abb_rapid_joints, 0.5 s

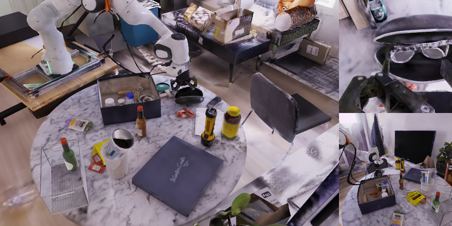R joints 33 57 -11 -76 17 140 59, 690 331 67, 9 9 -99, 69 71 13, 76. Camera 1427 -648 972, -50 57 -65, 75 66 0
MoveAbsJ [33.3,56.9,-10.8,-76.3,16.9,140.4,59.1], vmax, fine, tool0;
g_MoveTo 75.9;

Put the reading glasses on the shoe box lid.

MoveAbsJ [30.6,59.7,-5.8,-80.1,22.0,155.2,53.4], vmax, fine, tool0;
g_MoveTo 75.2;
